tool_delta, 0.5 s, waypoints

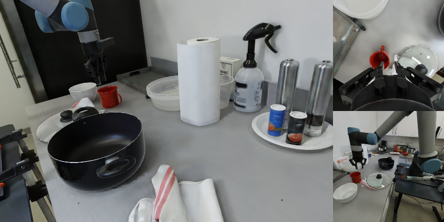R -305 243 872, 1 100 3, -27 3 -96, 34. Camera 387, -4 43 90, 100 10 0

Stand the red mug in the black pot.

R491499577500500500499
